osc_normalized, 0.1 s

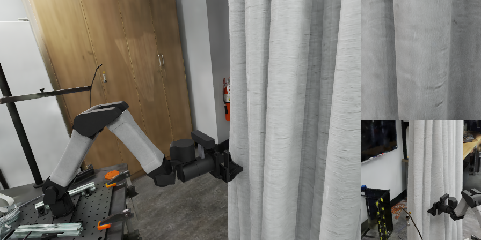R 580 -71 87, 97 24 -3, 24 -97 -2, 73. Camera 333 -625 470, 16 94 -32, 97 -21 -15

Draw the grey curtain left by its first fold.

[0.028, 0.002, -0.005, 0.001, 0.003, 0.030, -1.00]
